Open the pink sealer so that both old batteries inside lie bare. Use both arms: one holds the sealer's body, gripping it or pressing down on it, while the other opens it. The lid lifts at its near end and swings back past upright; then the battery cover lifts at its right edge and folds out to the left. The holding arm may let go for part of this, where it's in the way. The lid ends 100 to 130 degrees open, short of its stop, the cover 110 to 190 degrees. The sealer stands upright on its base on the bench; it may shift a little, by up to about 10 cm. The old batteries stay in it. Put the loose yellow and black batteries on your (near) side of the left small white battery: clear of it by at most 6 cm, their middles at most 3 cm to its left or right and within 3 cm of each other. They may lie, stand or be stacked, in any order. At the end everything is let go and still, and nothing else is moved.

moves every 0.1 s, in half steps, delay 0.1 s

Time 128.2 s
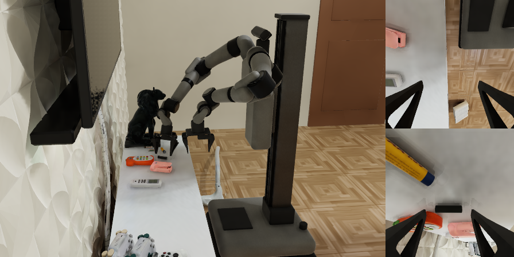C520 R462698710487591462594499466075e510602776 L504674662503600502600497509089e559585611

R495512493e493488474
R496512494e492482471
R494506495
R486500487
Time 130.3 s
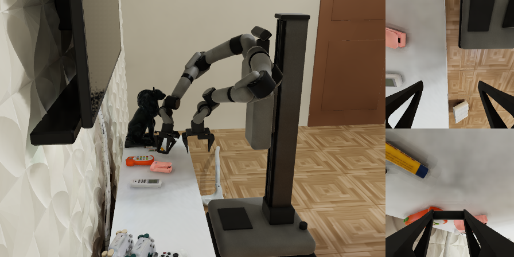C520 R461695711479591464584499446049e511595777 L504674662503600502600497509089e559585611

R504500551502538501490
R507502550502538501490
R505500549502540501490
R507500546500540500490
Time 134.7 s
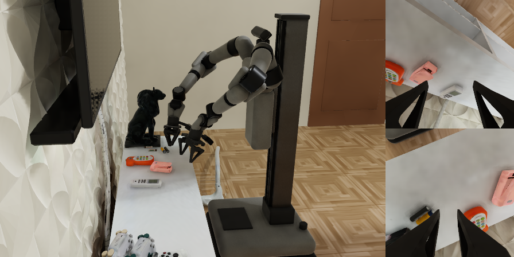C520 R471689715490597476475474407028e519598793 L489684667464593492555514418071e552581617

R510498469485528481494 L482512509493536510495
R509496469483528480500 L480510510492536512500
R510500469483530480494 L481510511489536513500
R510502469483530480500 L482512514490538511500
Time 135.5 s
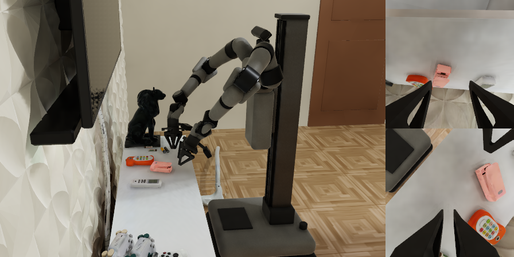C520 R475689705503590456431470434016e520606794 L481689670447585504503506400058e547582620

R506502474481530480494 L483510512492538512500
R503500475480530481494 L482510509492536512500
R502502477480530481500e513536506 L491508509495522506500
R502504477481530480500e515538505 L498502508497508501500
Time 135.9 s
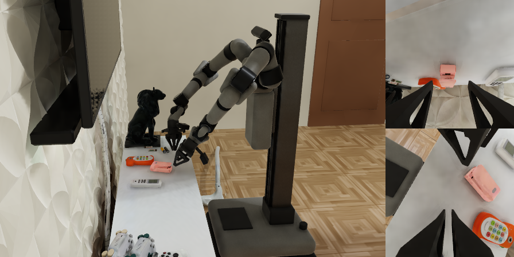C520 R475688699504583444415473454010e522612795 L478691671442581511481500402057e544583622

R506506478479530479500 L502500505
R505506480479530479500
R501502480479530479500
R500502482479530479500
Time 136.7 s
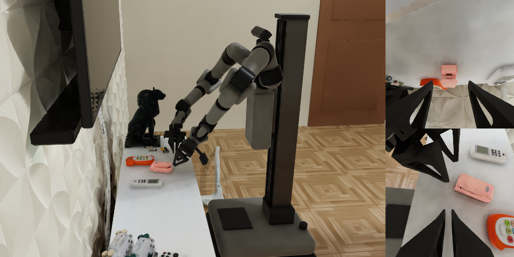C520 R476689693500566425401489490010e526622795 L478691672443581512480500402057e544583622

R501504494494512490500
R498502495493512492490
R498500490489516490490
R499502488486518487500
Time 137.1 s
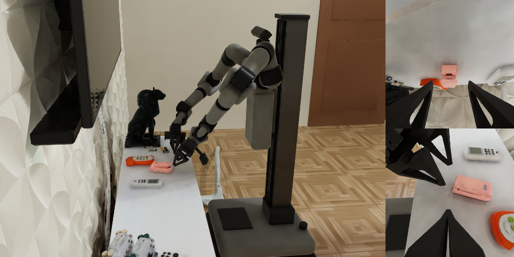C520 R476689692498562422400495498000e527624796 L478691672443581512480500402057e544583622

R500502491490514488500
R498502495496508494500
hold
R496500498
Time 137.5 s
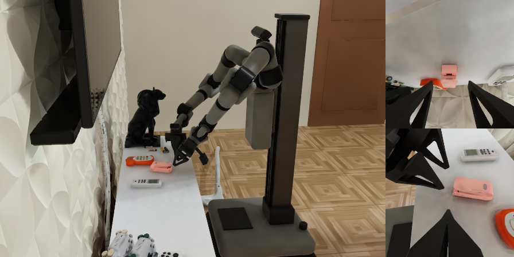C520 R476689691497558419400501504000e529626795 L478691672443581512480500402057e544583622

R496500498
hold
hold
hold
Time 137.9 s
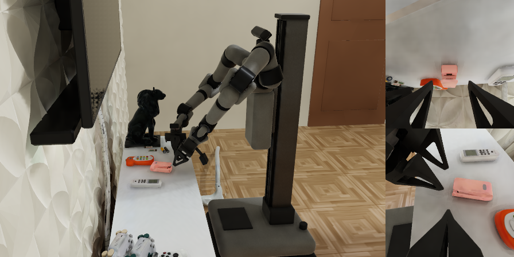C520 R476689691496558419400501505000e529627795 L478691672443581512480500402057e543583622

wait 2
L495510502
L489518504
L482526505500500500493
L485530508502500501493
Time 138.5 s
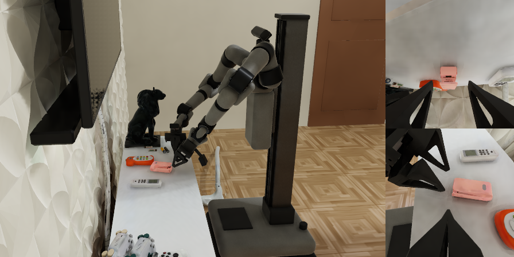C520 R476689691496558419400501506000e529627795 L477693671443581511479499402055e542584623

L485524508
L491514505
L489510504
L487510505
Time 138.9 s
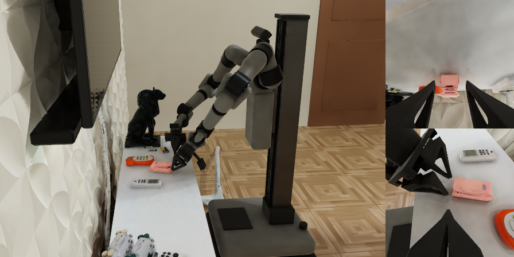C520 R476689691496558419400501506000e529627795 L475698672443582512478499402049e539589624

L489512504
L491510505
L489508504502500501500
L489506504
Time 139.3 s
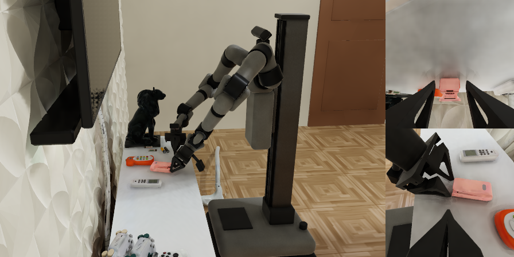C520 R476689691496558419400501506000e529627795 L474700673443582512478499402049e538590625

L490508502
L492508503
L495504502502500501473
L496500503502500501473
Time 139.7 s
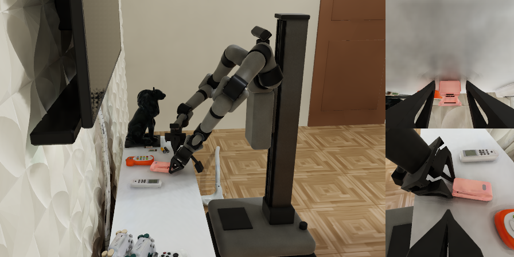C520 R476689691496558419400501506000e529627795 L473701673444582513477500403037e537592625

L496500500500498500486
L496500500500498500491
L494500499499498502491
L496500498500498500491
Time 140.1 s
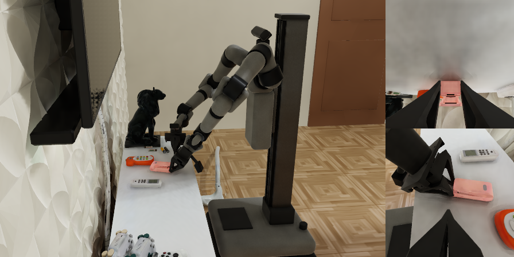C520 R476689691496558419400501506000e529627795 L473701674443581513477500403031e537592625

hold
hold
hold
hold
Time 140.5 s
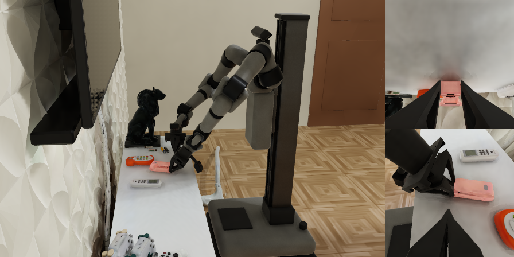C520 R476689691496558419400501506000e528627795 L473701674443581513477500403031e538592625

L506500492500504500490
L511500486500506500490
R496506489 L522502473500512500490
R494512481 L530504466500514500490
R494514484 L524502469498510499490
R495516488 L514502480
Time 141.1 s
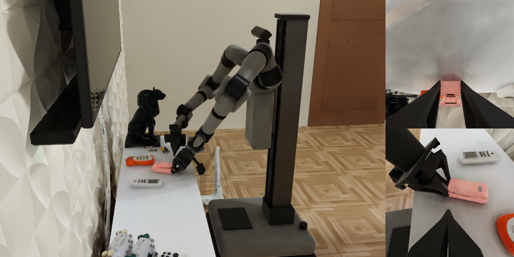C520 R476690687496557418400502506000e528629793 L476701669444581518470500405031e539591624

R493516488 L508502493
R494514486 L506502496
R496512489 L506502496
R496512494 L506502496
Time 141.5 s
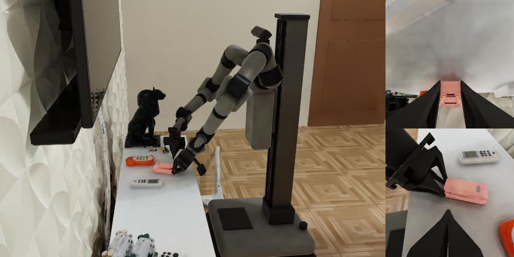C520 R475692685496557418400502506000e527631790 L477701669444581518470500405031e540590624

R496510494 L504502495
R496510494 L504502497
R496508494
R498510495
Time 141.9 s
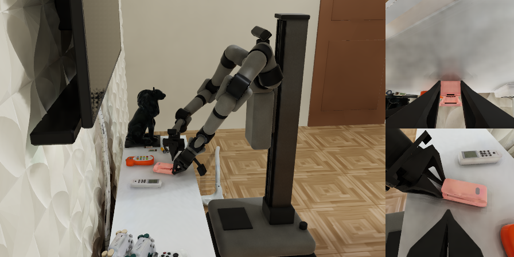C520 R474694683496557418400501506000e526632788 L477701669444581518469500405031e540590623

R499508497
R499506502
R498504504
R500504504
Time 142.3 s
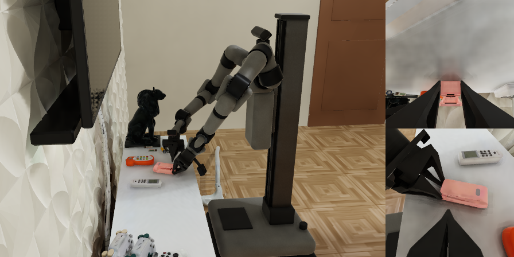C520 R473694682495557418400501506000e526633787 L477701669444581518469500405031e540590623

R500506504
R501504503
hold
hold
hold
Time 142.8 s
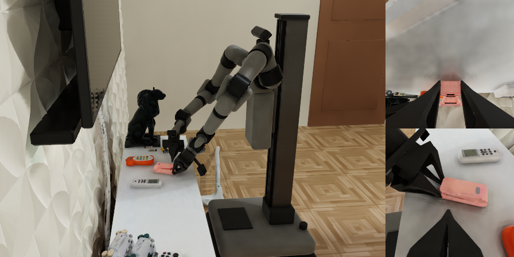C520 R473695683496558419400501506000e526633787 L477701669444581518469500405032e540590623

R494510481500496500500
R489520463500492500500
R492510456
R500498460
R500496473
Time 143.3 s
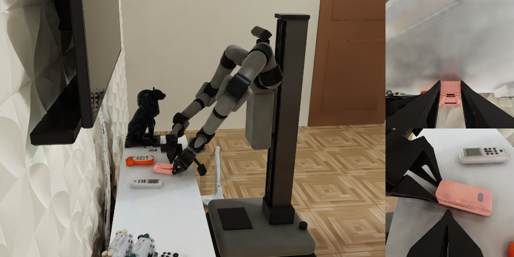C520 R472697677499558419400501502000e524635782 L477701669444581518469500405032e540590623

R498502486
R495498491
R494490490
R492480494495506502500
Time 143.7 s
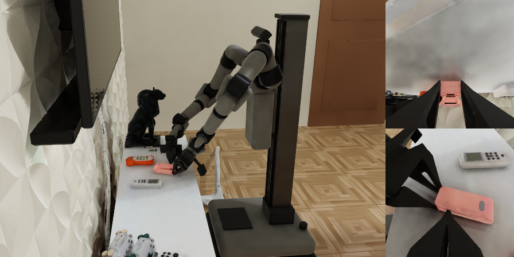C520 R472697674499558419400502502000e524636780 L477701668444581517469500405032e540590623

R488468497490508502500 L500498504
R481462498488518503500 L500498504
R479460498483524503500
R478466500483524503500
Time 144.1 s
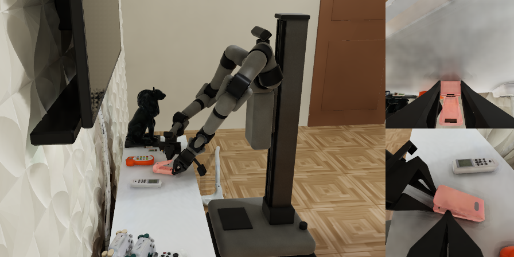C520 R468692675489553416401500513000e525637781 L477701668444581517470499405032e540590623

R475468501484524501500
R466468501486522502500
R461470503487520505500
R454476504494518504500
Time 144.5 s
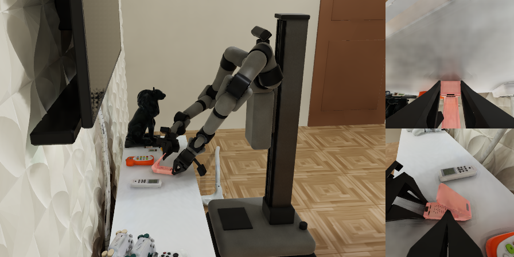C520 R461688677475545414404500528000e527639782 L477701668444581517470499405032e540590623

R452484503498514499500
R451492505504506497500
R450500511508502497500
R460504509508500497500e485496481
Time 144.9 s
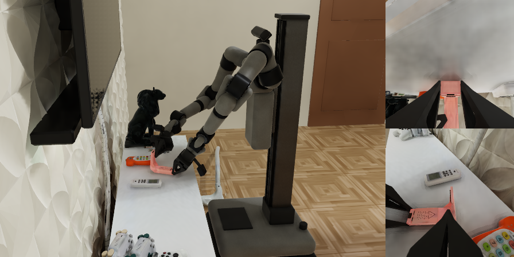C520 R453687678471546416406500533000e526639780 L477701668444581517470499405032e540590623

R466504506508500497500e487498480
R482506505
R493506505
R505498522504498500500
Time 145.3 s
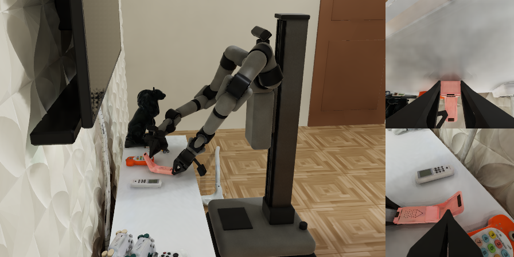C520 R448688679472551418406501533000e524638778 L477701668444581517470499405032e540590623

R513496542508498497500
R541506535518486495500
R560518514521478494500
R552514499515482496500
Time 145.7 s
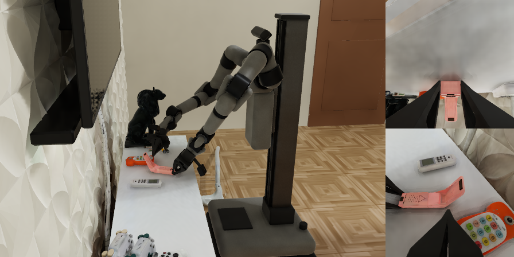C520 R453690686478558422404501528000e524635783 L477701668444581517470499405032e540590623

R535512492512486499500
R527514491512488499500
R528518489510490498500
R523514489507492499500
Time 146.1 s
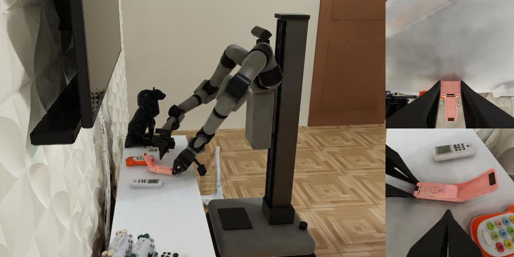C520 R460693685486565425402501519000e523633783 L477701668444581517470499405032e540590623

R519512489505494498500
R514510494504496500500
R512510495504496500500
R512508495
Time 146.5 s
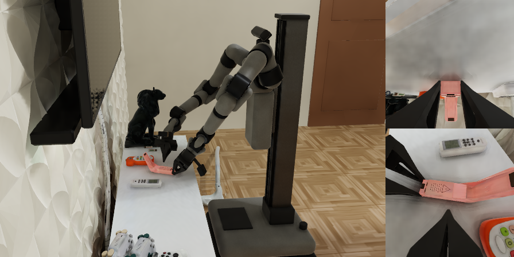C520 R464696683490568427401501515000e522633782 L477701668444581517470499405032e540590623

R512506495503496499500
R512508495504496500500
R512508495504496500500
R506504496
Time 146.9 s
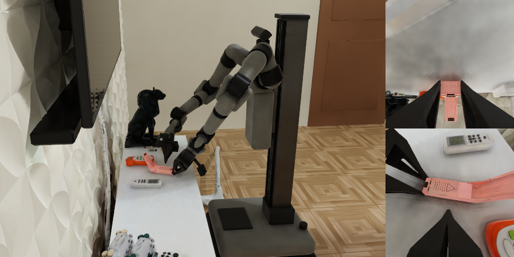C520 R466697682491569428401501513000e522633782 L477701668444581517470499405032e540590623

hold
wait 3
R503508486505494498500
R500512473508490497500
R499504466507488499500
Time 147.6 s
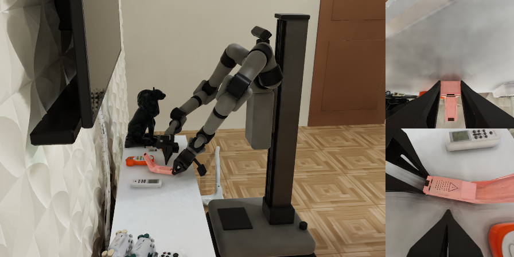C520 R466699680495572431400501509000e520632779 L477701668444581517470499405032e540590623

R499500470506488501500
R497500479504492500500
R495502482
R494500484
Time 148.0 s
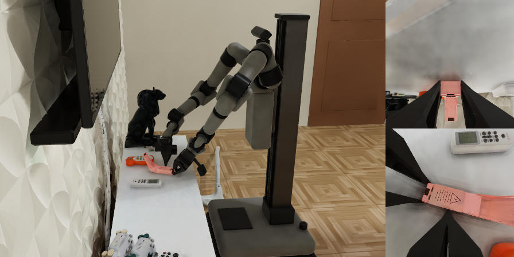C520 R466700676499575434400502503000e518632774 L477701667444581517470499405032e540590623

R495496482
R498488486 L499500506
R501482489 L500500509
R500476491 L500500509
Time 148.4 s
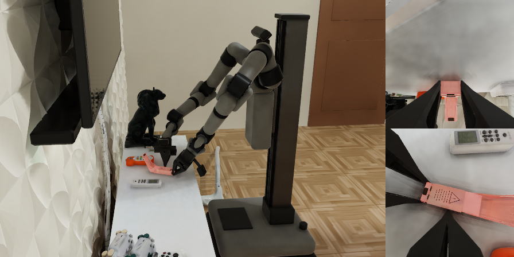C520 R465700675499576435400502503000e517631772 L476701667444581516470498405032e540589623

R496468489 L501500507
R495464482 L500500504
R497462479 L501500503
R496460471494500504500
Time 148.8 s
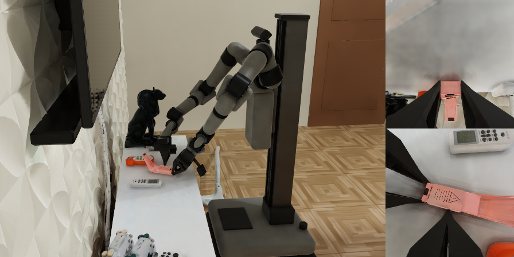C520 R465698676499577436400502504000e516630772 L476701667444581516470499405032e540589623

R494456466494500504500 L503500504
R493456463494498504500 L502500505
R492454461491498505500 L502500505
R500454478491498505500 L502500510
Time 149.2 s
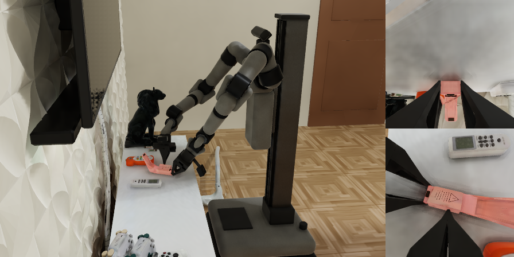C520 R464695674499578437400502504000e516629772 L476701666444581515471498404032e540589623

R504456495492498503500 L505500513
R508480520 L504500511
R509506540 L498500495
R508524539 L498502486
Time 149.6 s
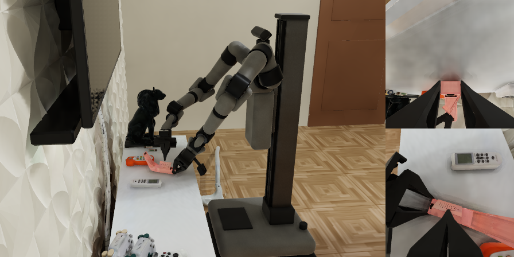C520 R465690676499575434400500502000e516628775 L477701669445581519469500405032e540590624

R509528522e518520518 L499502488
R506526505e514522503 L500500491
R501522494 L499500493
R494506481 L498500495
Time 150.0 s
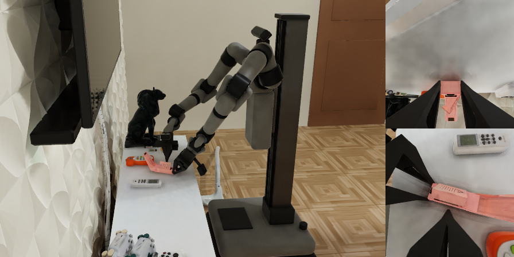C520 R467696679499575434400501503000e518630777 L477701669445581518469500405032e540590624

R491496473
R491484464
R487478463
R482478455
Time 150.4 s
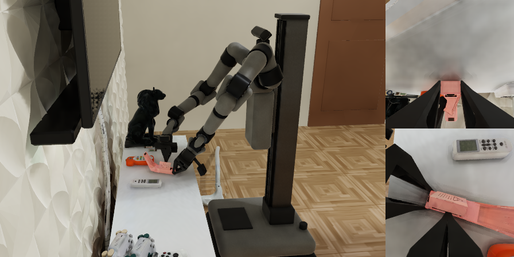C520 R466695673499575434400502503000e517631772 L477701669445581518469500405032e540590623

R479480447
R483490447
R485494453
R489494468
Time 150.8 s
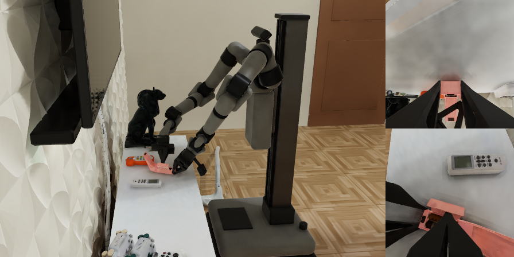C520 R463694665499575434400501503000e515631765 L477701669445581518469500405032e540590623

R497468496
R502444519
R499452515
R495482511
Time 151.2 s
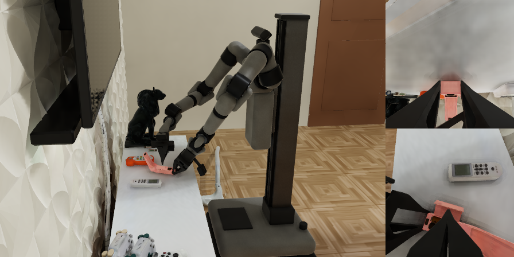C520 R463687665499575434400500502000e514630765 L477701668444581518469500405032e540590623

R498498504
hold
hold
R502498496
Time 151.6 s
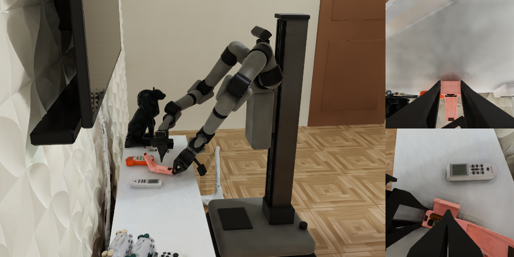C520 R462687665498575434400500502000e514629766 L477701668444581518469500405032e540590623

hold
hold
hold
hold
R503488508 L500500500500500500518
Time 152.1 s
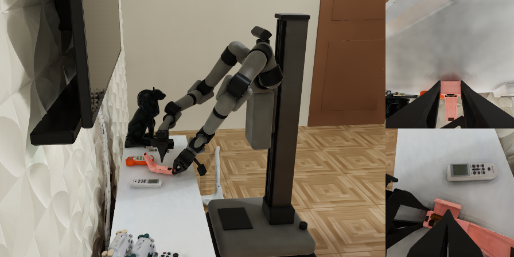C520 R463688665499575434400501502000e514629767 L477701668444581518469500405032e540590623

R505476518 L500500500500500500518
R505466531 L503496499500500500514
R501458538501504503500 L507490499
R500454540 L517480493
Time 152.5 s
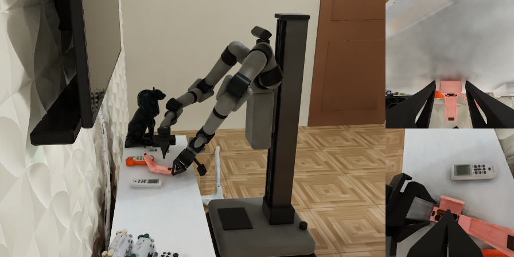C520 R465683669500574433400502502000e514628771 L477701668445581518469500405048e541589623

R503456539 L523470489
R505458540 L526460484499498502506
R505458540502504501500 L528454483499498502507
R499474524 L523466485499500502507
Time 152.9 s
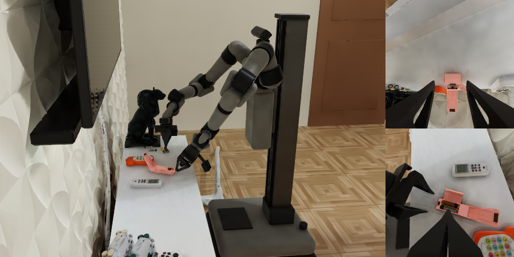C520 R467673677499574433400502504000e515624779 L484694667445581519469501405054e545583621

R495492511 L509476486
R498500504 L508484493
L510486498
L509490495
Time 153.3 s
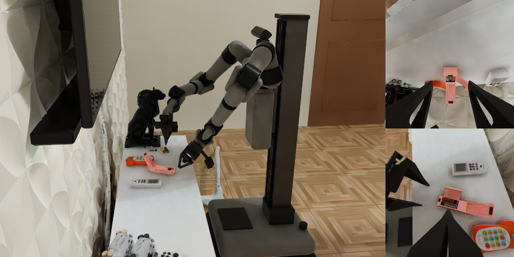C520 R467672678498575434400501505000e516622781 L485691666444581518470500405057e549580620

L509492495
L509492495
L508492497
L508492497e516500490
